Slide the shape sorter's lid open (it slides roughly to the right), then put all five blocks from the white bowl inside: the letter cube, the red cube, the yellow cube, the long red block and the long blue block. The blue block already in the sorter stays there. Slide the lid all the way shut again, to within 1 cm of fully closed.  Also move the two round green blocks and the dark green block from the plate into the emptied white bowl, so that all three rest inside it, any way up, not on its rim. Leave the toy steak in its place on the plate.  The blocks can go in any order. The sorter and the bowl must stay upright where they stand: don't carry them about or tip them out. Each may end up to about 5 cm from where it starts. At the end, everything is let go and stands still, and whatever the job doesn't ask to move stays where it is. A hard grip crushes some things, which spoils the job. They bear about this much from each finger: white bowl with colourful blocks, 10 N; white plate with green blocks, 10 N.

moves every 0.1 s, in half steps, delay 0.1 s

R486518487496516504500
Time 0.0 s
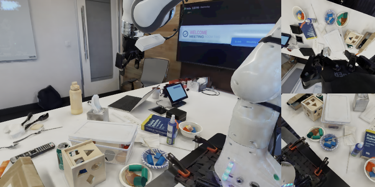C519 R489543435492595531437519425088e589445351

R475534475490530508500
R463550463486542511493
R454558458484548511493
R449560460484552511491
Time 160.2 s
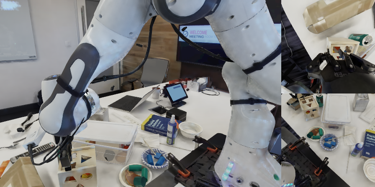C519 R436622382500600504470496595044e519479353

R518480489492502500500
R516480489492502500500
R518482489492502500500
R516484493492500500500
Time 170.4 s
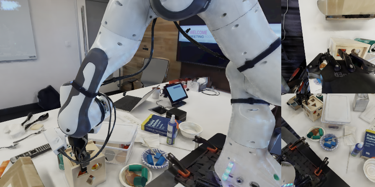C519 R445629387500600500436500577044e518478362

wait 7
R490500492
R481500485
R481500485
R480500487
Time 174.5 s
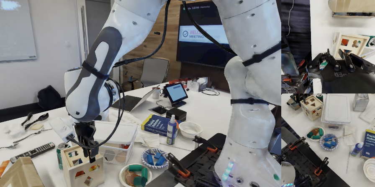C519 R457617386506600499433505574044e528467362

R584514511492476498500
R582514511492474498500
R582516513490474500500
R580516513490476500500
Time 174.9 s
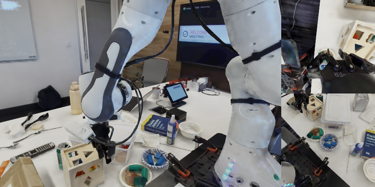C519 R469620388511599496427511567044e531465364

R579520517492480502507
R577520517494484504507
R573526519496486504513
R571530519494486504507
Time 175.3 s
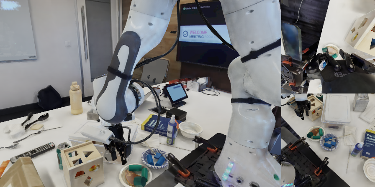C519 R485624390516599493421517558051e533463368

R561536518494484504517
R547536520494486504512
R535538519494488504510
R515532517496492504500
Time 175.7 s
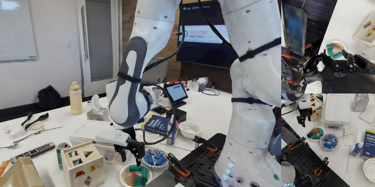C519 R496628392518598492417520552070e533463372

R507532514498494504500
R502534512498496506500
R502534510498498506500
R502532510498498506500
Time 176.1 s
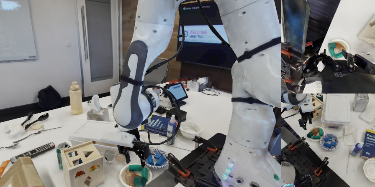C519 R500630393520598491416522549070e532464374

R502530512500498506500
R500530512500500506500
R500530512500500506500
R500528510500500506500
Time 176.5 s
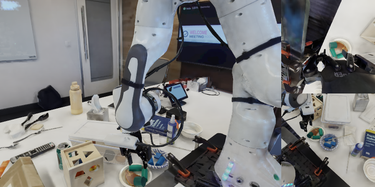C519 R503633393520598491415522548070e531466375

R496524510500500506500
R492520510500500506500
R488516510500500506500
R486514507500500506500
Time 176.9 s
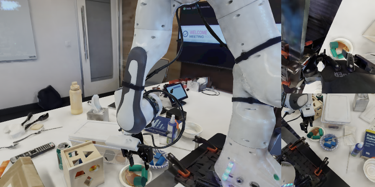C519 R504634394520598491415522548070e530467376

R486514507500500508500
R486514507500500508500
R490514508
R494510508
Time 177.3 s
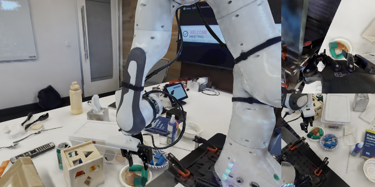C519 R503635394518598491415520548070e530467377

R494506504
R492502502
R492500500
R494500500
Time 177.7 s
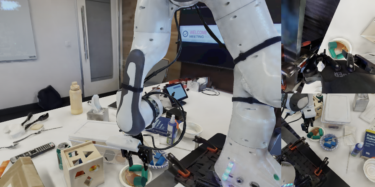C519 R503636395517598491415519548070e529468378

hold
hold
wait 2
R502524498496492492500
R502548496493484486500
